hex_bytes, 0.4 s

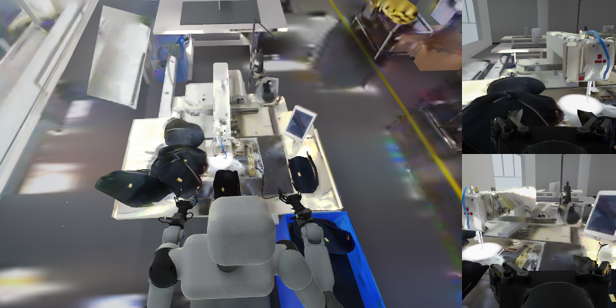R 310 1227 520, -28 25 93, 96 -2 29, 89. L -246 1239 495, 10 27 96, 99 0 -11, 89. Camera 1439, 0 86 51, 100 0 0

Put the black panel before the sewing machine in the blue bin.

7D57BC81E84E66C8480007BC78088E83F6AE65F000
